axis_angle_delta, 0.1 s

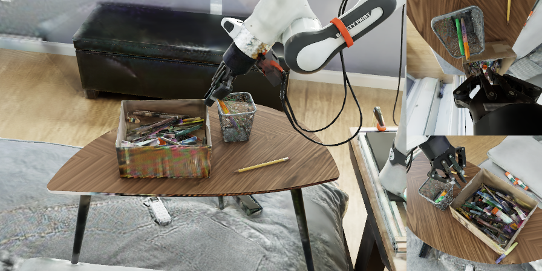R 580 34 161, 52 4 -85, 2 100 6, 21. Camera 600 1157 960, 0 -77 -63, -100 0 1

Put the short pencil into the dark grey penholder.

position: 1.6 1.1 -0.9; rotation: 0.03 0.87 -0.49 7.0
